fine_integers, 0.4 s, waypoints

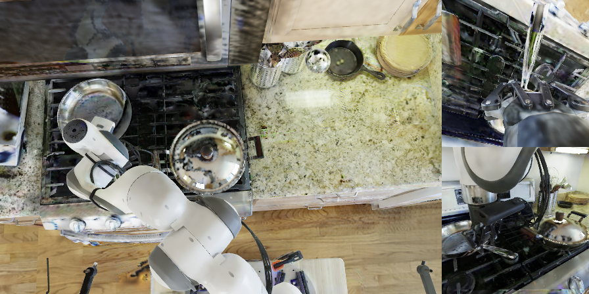R 510 451 106, 1 0 -100, -39 92 -1, 48. Camera 190 93 1421, 25 -2 -97, -5 -100 0
50955,45113,10588,-6155,30662,-53,4836

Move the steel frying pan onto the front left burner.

51133,44931,9814,-6091,30491,144,4644
